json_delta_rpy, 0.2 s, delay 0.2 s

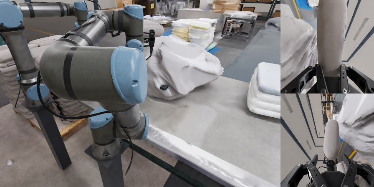R 436 -235 481, 85 53 0, 0 0 -100, 88. L 584 -7 470, 81 -58 1, 2 3 100, 50. Camera -343 -806 685, 68 49 -54, 58 -82 -1

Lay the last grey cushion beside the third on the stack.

{"right": {"position": {"x": 0.3, "y": 0.4, "z": -0.8}}, "left": {"grip": 0.11}}
